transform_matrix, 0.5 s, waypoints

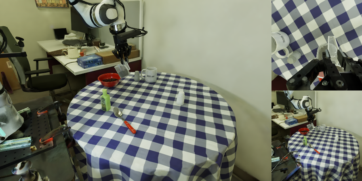R 615 120 192, 12 -10 -99, -99 -11 -11, 24. Camera 183 -642 468, 49 73 -47, 83 -56 0
matrix: 0.100 -0.987 0.123 0.615 -0.989 -0.112 -0.096 0.120 0.109 -0.112 -0.988 0.192; gripper: 0.024

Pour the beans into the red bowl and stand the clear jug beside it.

matrix: 0.293 -0.952 0.094 0.617 -0.931 -0.306 -0.197 0.131 0.216 -0.030 -0.976 0.197; gripper: 0.000
